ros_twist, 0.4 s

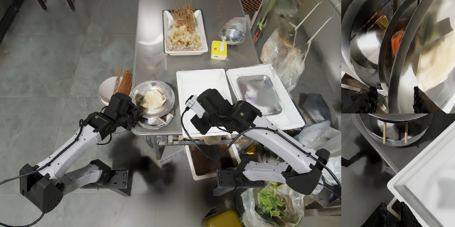R 183 -85 237, 35 41 -84, 77 -64 1, 15. L 249 147 166, 54 -38 -75, 62 -43 66, 35. Camera -164 10 952, 47 0 -88, 0 -100 0

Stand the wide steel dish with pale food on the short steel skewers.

right_twist: {linear: {x: 0.000, y: 0.000, z: 0.000}, angular: {x: 0.00, y: 0.00, z: 0.00}}
right_gripper: {position: 0.016}
left_twist: {linear: {x: -0.078, y: 0.052, z: 0.113}, angular: {x: -0.01, y: -0.01, z: 0.00}}
left_gripper: {position: 0.036}
